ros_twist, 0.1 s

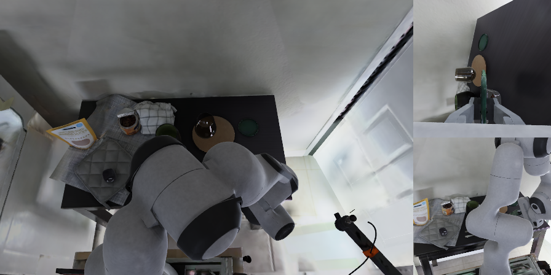R 343 -273 125, 75 37 -54, -47 -28 -84, 6. Camera 1 -162 1105, 46 0 -89, 0 -100 0

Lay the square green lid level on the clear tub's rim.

twist: {linear: {x: 0.060, y: 0.130, z: -0.010}, angular: {x: -0.13, y: 0.29, z: 0.14}}
gripper: {position: 0.001}
